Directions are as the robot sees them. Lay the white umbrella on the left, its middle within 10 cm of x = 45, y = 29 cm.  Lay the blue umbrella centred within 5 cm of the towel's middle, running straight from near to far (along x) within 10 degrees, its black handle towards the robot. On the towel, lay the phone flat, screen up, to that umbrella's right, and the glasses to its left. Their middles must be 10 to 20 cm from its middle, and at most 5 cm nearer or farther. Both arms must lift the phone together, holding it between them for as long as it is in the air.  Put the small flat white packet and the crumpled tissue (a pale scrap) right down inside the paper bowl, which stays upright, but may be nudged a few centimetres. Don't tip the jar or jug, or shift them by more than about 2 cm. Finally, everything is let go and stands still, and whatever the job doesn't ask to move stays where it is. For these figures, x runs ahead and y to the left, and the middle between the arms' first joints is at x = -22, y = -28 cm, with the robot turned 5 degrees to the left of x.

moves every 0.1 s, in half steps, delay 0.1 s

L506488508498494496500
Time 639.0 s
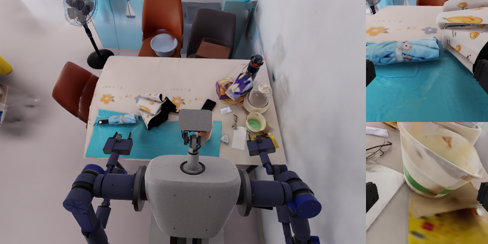C562 R624804389504539592596473507083e636781236 L410789384506535593600499494081e405775230

L511482514494488494500
L517470523492482492493
L521462529489476488493
L526454533489474486493
L528452535489474486495
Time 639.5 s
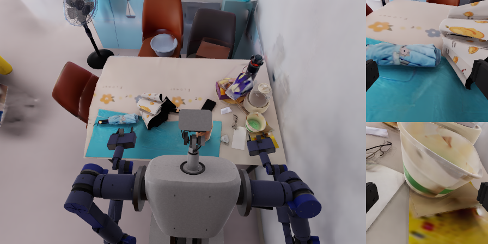C562 R624804389504539592596473507083e636781236 L415781390495542590599491510075e423781242

L526456533491476488493
L523460531491478488494
L519470523494484490495e529514577
L515478517496488494500e493518558
L502492508496494500500
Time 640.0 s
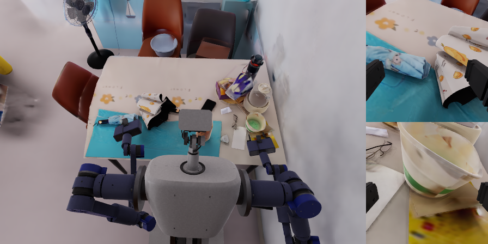C562 R624804389504539592596473507083e636781236 L422770398483549585594482530066e444785265

hold
L498506498
L498506498
L498506498
L498504500
hold
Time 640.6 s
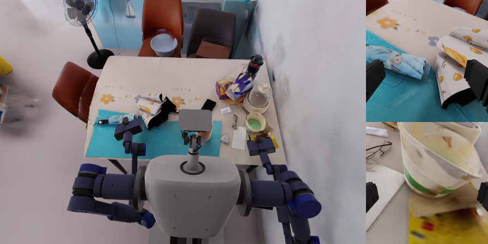C562 R624804389504539592596473507083e636781236 L422769398482550584593482531065e444786268

hold
hold
L506502504e500502504
L527504517500502492500e497504518
L556508534499506484500e494510540
L580508548497508480500e493512558
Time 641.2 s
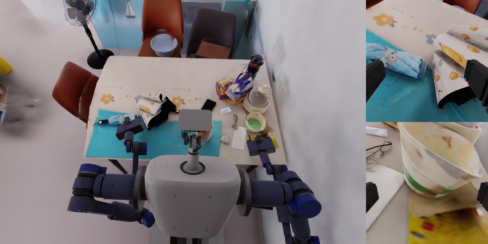C562 R624804389504539592596473507083e636781236 L428771402486552584593477530065e443787274

L599510558495508478500e490512579
L611510563493508476500e486510593
L615512565487506477500e487504607
L613510565485504477500e485496619
L607510561481502479500e482488625
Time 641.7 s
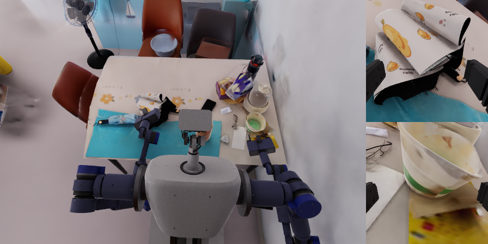C562 R624804389504539592596473507083e636781236 L455775416503561579587460528065e440788295

L591510558477496485500e482476631
L569508557477490489500e482464631
L546504554476484493500e480454629
L522498553476478499500e480442627
L498490552478472503500e481434619
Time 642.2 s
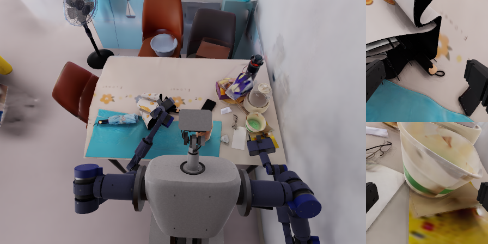C562 R624804389504539592596473507083e636781236 L475779431504577564578458546065e435779328

L480482547480466503500e481428607
L464472542484464505500e480426597
L454466538486464507500e482426583
L451462532488464507500e485428571
L453460524492466506500e489434559
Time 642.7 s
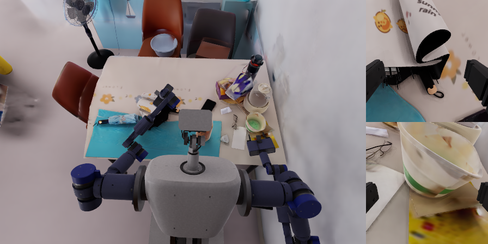C562 R624804389504539592596473507083e636781236 L467774441483587547558471576065e431761354

L459462518494472504500e490446542
L469470513496480502500e491460530
L480482509498488502500e495476516
L492492504e498492506
hold
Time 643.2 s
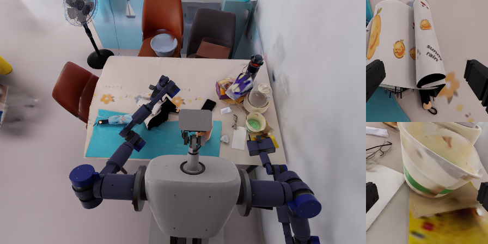C562 R624804389504539592596473507083e636781236 L459768445472588538542476587065e429750364

hold
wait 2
L498510504
L494522508
L492526508
L494518506
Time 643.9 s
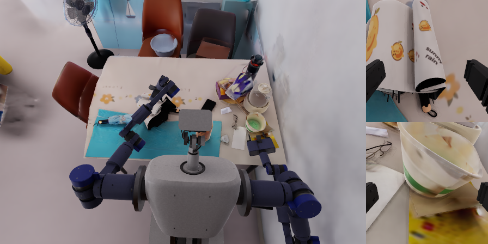C562 R624804389504539592596473507083e636781236 L458770446472588538542476587065e428750363

L494518508500502500495
L494522510500502500495
L492526508
L492526508
L492526510
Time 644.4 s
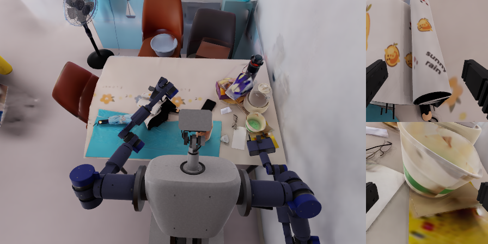C562 R624804389504539592596473507083e636781236 L457776449472588538543476587061e426752362

L494522510500502500500
L492520508
L492522508
L492524510
L492526510
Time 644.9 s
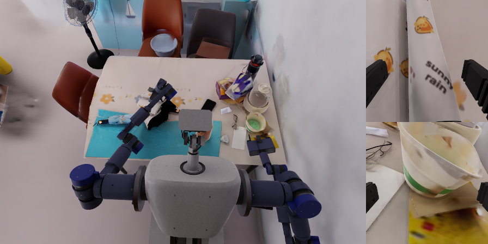C562 R624804389504539592596473507083e636781236 L455782451472588539543475587061e425754361

L492524510
L496514506
L494514506
L492522510
L492520508
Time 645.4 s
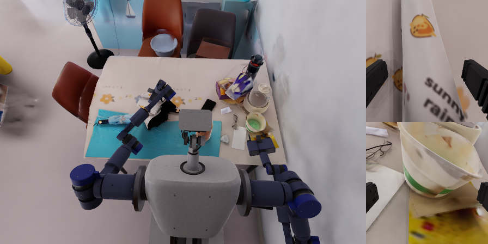C562 R624804389504539592596473507083e636781236 L453787454472588539543475587061e424755361

L498508502500500500460
L500502500500500500460
L500500500500502500460
L500500500500502500460
L500500500500500500460
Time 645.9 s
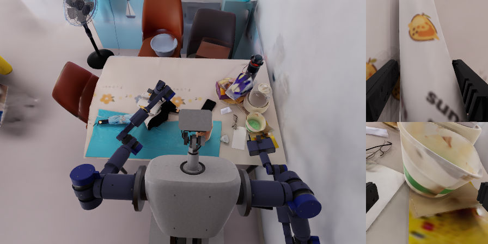C562 R624804389504539592596473507083e636781236 L453789454472588539543475587042e424755361

L500500500500500500460
L500478500
L500456502
L496438504
L494424508
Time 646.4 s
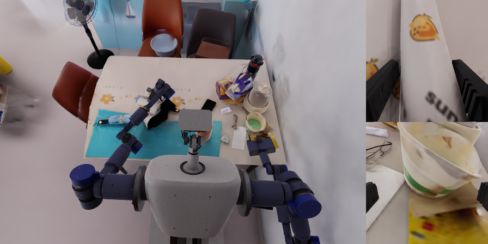C562 R624804389504539592596473507083e636781236 L452784454472588538544477587042e424753362

L485426519
L475430529
L470434535
L466438540
L466442540
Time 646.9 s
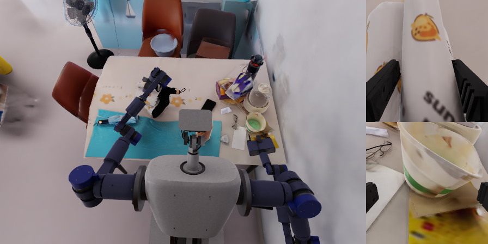C562 R624804389504539592596473507083e636781236 L447766461472588538544476587040e423742369

L466442538
L473452529
L479462523
L491482512
L498494504
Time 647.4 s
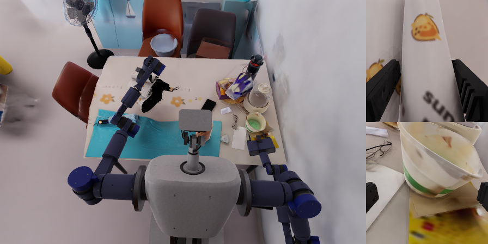C562 R624804389504539592596473507083e636781236 L439755469472588538544477587040e421731374

hold
hold
hold
hold
hold
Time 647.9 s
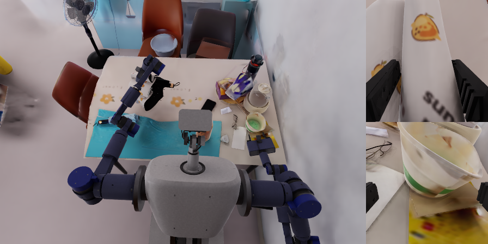C562 R624804389504539592596473507083e636781236 L439754469472588538544476587040e421731374

hold
hold
hold
hold
hold
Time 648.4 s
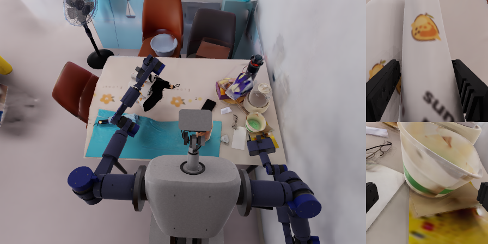C562 R624804389504539592596473507083e636781236 L439754469472588538544476587040e421731374

hold
hold
hold
L488506505500504500490e488504501
L457522520498514500490e458510500
L417540534496524498490e420514498
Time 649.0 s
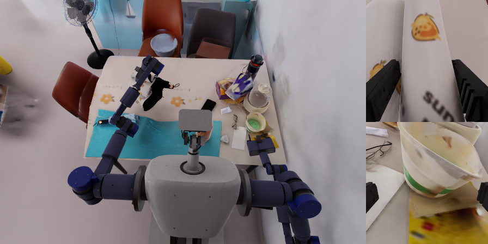C562 R624804389504539592596473507083e636781236 L435756471475589539548477584040e414732374

L386552539498532498490e391520491
L367554536500536498490e377520482
L363552526500534500490e377516474
L371542516502530500490e386510467
L394530507504522500490e408508468
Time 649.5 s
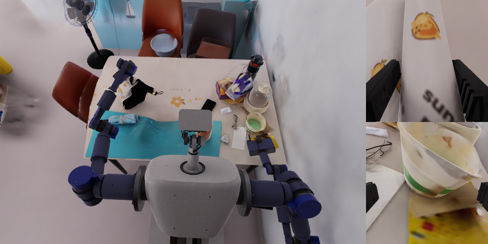C562 R624804389504539592596473507083e636781236 L406768479488589544572477566040e391736370

L434518503504512500490e445504478
L476508501e482502493
L496502500
hold
hold
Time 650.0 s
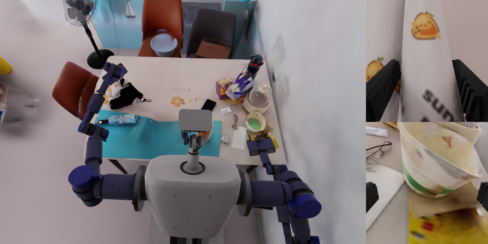C562 R624804389504539592596473507083e636781236 L394772480492588547577476559040e379737366

hold
hold
hold
L500512502
L502524504
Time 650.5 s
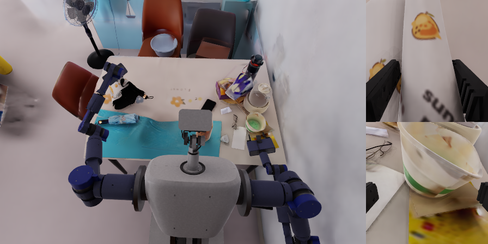C562 R624804389504539592596473507083e636781236 L395772480492588547577475559040e379737366

L502526504
L500528504
L500522504
L502520508
L505522514
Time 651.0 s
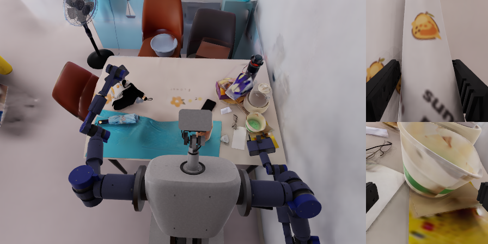C562 R624804389504539592596473507083e636781236 L396777482493588548577475559040e381739366

L507522516
L505522514
L505522514
L505522516
L505522516
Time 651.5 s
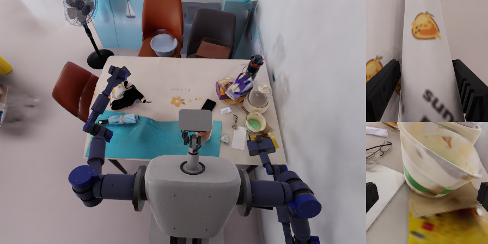C562 R624804389504539592596473507083e636781236 L397785486492588547577475559040e385738367

L507522516
L507522516
L507520516
L505516514
L502508506500500500525
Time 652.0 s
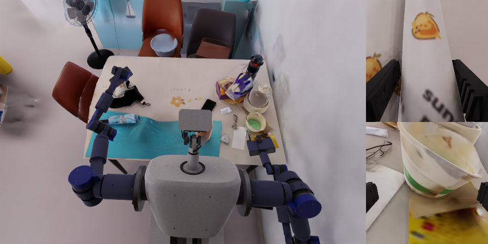C562 R624804389504539592596473507083e636781236 L398789490493588547577475559040e390737369

L500502500500500502525
L498502500498500502519
hold
hold
hold
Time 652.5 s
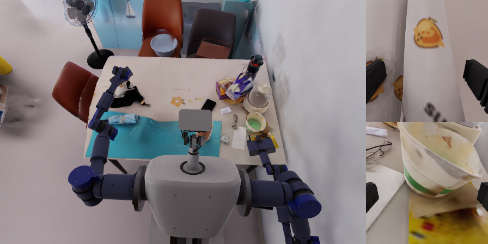C562 R624804389504539592596473507083e636781236 L398790490491588547577476559064e391736370

hold
L501480488
L505458476
L509438470
L514422465
L529424475502500500481
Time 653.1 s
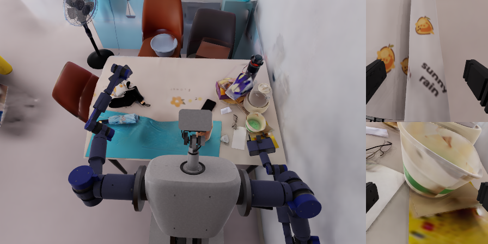C562 R624804389504539592596473507083e636781236 L400780485492588546577476559064e387737369

L541430486500500500481
L536446492500500500483
L528458497502500500488
L514480497500502500494
L504494500
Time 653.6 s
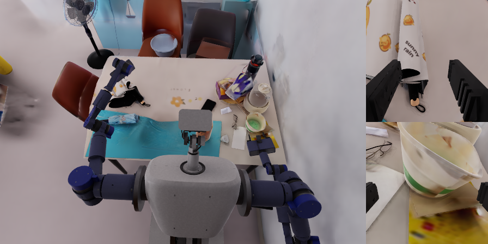C562 R624804389504539592596473507083e636781236 L408766481491588547577476559037e387733370

hold
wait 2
R498502500498502502500e496502502
R496512500496506506500e482508507
R490522500492512510500e466514512
R484528501487518515500e449522520
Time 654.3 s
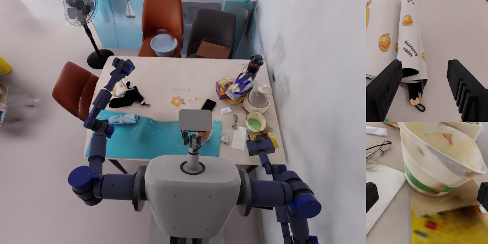C562 R623806389506542591597476504083e632782237 L408765481492588547577476559036e387733370

R480528503485524519500e433526529
R474526503485530523500e422526536
R472522501483536525500e412524542
R470514497483542529500e406522550
R468502497487546529500e400516555
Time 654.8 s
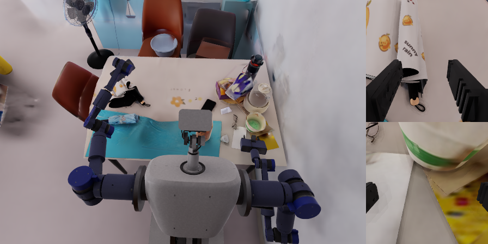C562 R617814389520558579597496478083e613788246 L408765481492588547577476559036e387733370

R466488494489550529500e397508559
R465476490491552530500e399502563
R467464485493554528500e403494564
R467456481495554528500e407488564
R467452479499552526500e415482558
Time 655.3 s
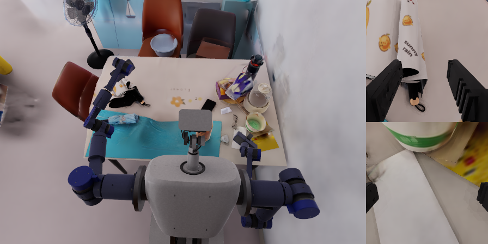C562 R609809385537572559573517434082e587789261 L408765481492588547577476559036e387733370

R469450477499550522500e424478551
R473452475501544520500e434478547
R477458477503536518500e447478534
R483468483501526512500e463484528
R490482490500516506500e479490517
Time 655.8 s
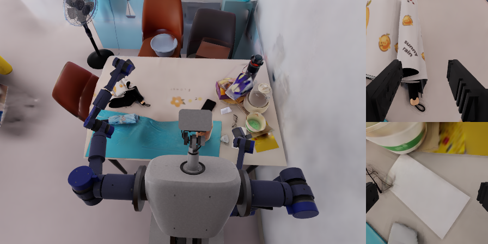C562 R602798379543580542537527411082e570785273 L408765481492588547577476559036e387733370

R496492496500506502500e490496506
hold
hold
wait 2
R488512505494498504500e503502514
R457542520479488513500e508504550
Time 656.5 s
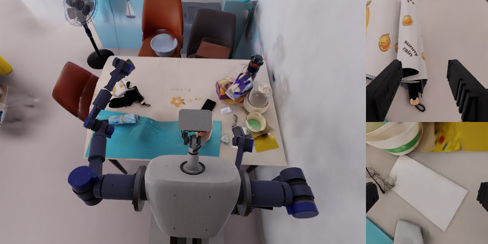C562 R600797378542582539532527409082e568783279 L408765481492588547577476559036e387733370

R427566531463476524500e516504587
R413566534455470532500e523500611
R415546528453470534500e523492617
R431520517461472532500e519486601
R458504510477482521500e513488563
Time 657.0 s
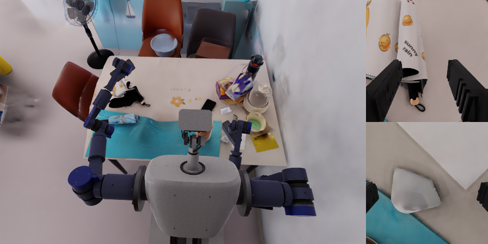C562 R579811385509599510553504415082e572783299 L408765481492588547577476559036e387733370

R486498507492494506500e505494526
hold
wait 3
R500504500
R498506500
R500506500
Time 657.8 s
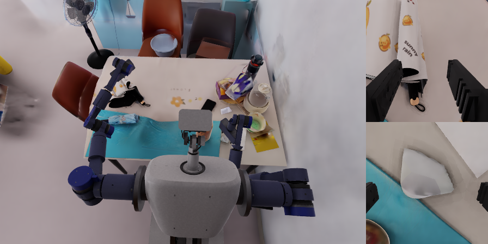C562 R577811386506600507555502416082e573782305 L408765481492588547577476559036e387733370

R500506500
R500506500e486496495
R500508500e484494495
R500508500
R500506500
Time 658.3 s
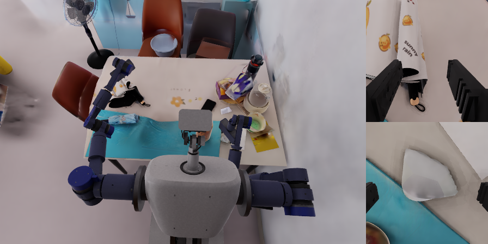C562 R577813386506600507555503417082e572781305 L408765481492588547577476559036e387733370

R500506500
R500508500
R500506500
R500506500
R500506500
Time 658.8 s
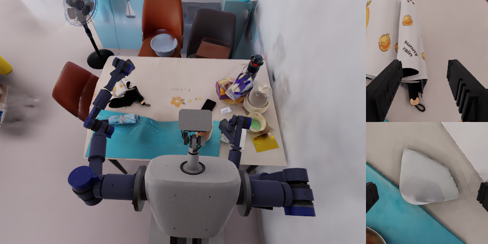C562 R577814386506600507555503417082e571782304 L408765481492588547577476559036e387733370

R500506500498500500495e490496498
R500506500498500500495e490496498
R500506500
R500506500
R500506500
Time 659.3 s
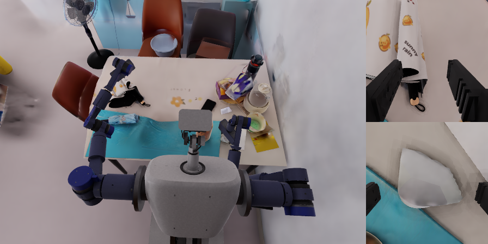C562 R577816386506600507555502417079e571781304 L408765481492588547577476559036e387733370

R500506500
R500506500
R500508500
R502508500
R502506500
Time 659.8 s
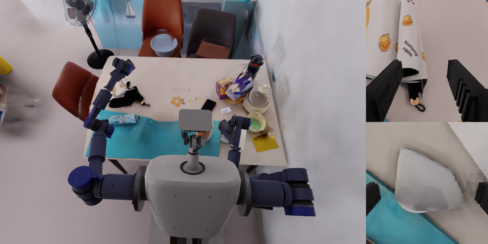C562 R577818386506600506555502417079e571781303 L408765481492588547577476559036e387733370

R500506500
R500508500
R500508500
R500506500
R500506500
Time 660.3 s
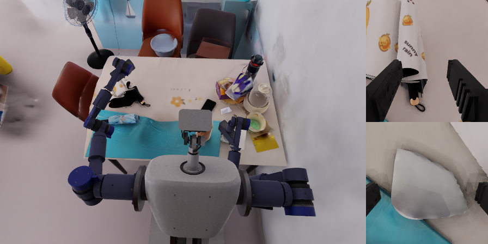C562 R577819387506600506555502417079e571782302 L408765481492588547577476559036e387733370

R500508500
R500506500
R500506500
R500506500
R500506500
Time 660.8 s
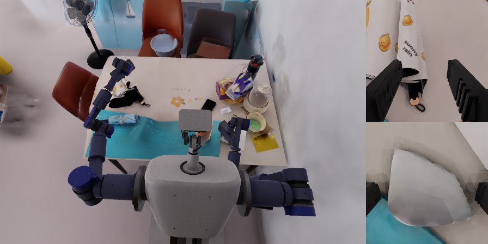C562 R577821387506600506555502417079e571782302 L408765481492588547577476559036e387733370

R500508500
R500508498
R500506498
R500506500
R500506500
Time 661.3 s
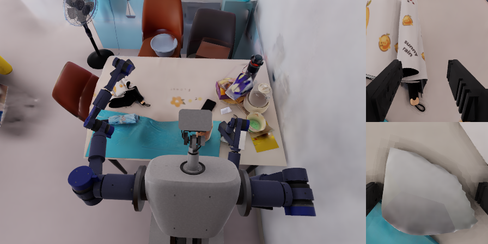C562 R577823386506600506555502417079e571782301 L408765481492588547577476559036e387733370

R500500500
R500500500
R500500500
R500498500
R500498498
hold
R500498500
hold
R500498500500500500495
R500498500500500500495
R500500500500500500491
R500500500500500500491
R500500500500500500491
R500500500500500500491
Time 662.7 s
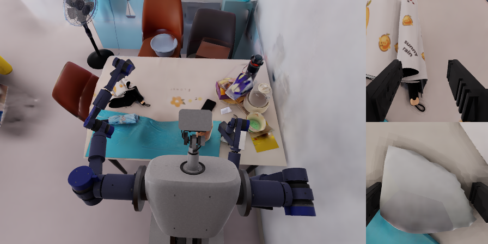C562 R577823386506600506555502417068e571782301 L408765481492588547577476559036e387733370

R500500500500500500491
R500500500500500500491
R500500500500500500491
R500500500500500500491
R500500500500500500491
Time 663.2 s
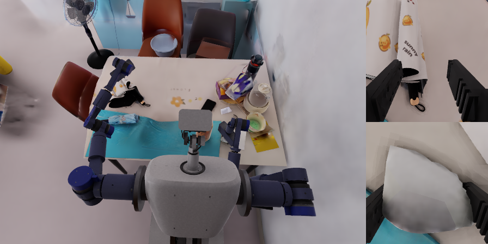C562 R577823386506600506555502417053e571782301 L408765481492588547577476559036e387733370

R500500500500500500491
R500500500500500500491
R500500500500500500495
R500500500500500500495
R500478500500500500495
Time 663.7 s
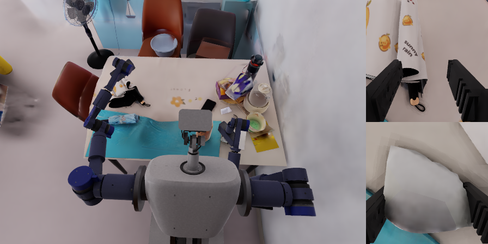C562 R577823386506600506555502417051e571782302 L408765481492588547577476559036e387733370

R500456500500500500506
R514438507
R527426515
R541426524
R551430530
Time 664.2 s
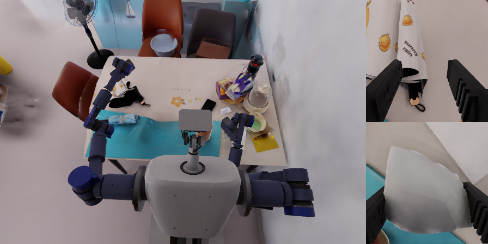C562 R580809388506600505556501417051e571780309 L408765481492588547577476559036e387733370

R553436528e499474558
R549442526e492470554
R535456518
R527466515
R514482509e489484517
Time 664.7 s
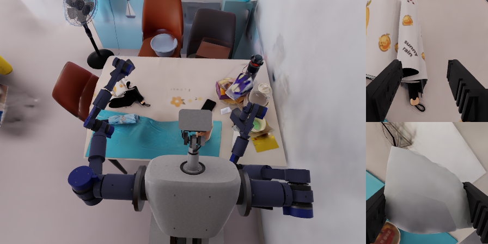C562 R592794394506600506556502417051e573775322 L408765481492588547577476559036e387733370

R502496504e482490503
hold
hold
hold
R541508522498500498500e529502521
R637520568498498494500e595500564
